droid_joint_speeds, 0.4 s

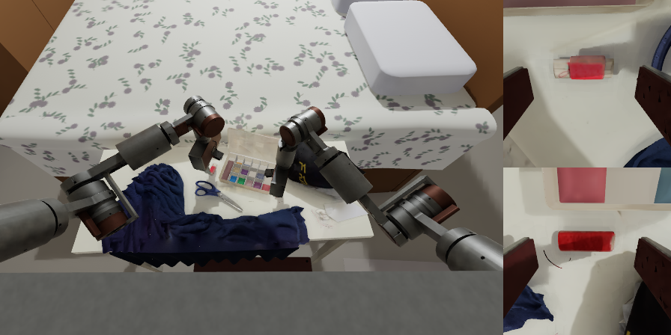R joints 138 -95 -130 -61 26 102 -36, 448 -95 50, 1 0 -100, 96 -28 1, 66. L joints -125 -96 146 -63 -25 90 56, 543 156 52, 0 0 -100, -95 31 0, 65. Torso joints 112. Base. Head 0 60. Camera 66 0 827, 51 0 -86, 0 -100 0

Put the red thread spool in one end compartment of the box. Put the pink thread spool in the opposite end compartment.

[-0.02, 0.00, -0.01, 0.05, 0.00, -0.07, 0.00, 0.22, 0.02, -0.01, 0.00, 0.06, 0.02, -0.07, 0.02, 0.22, 0.000, 0.000, 0.000, 0.000, 0.00, 0.00]
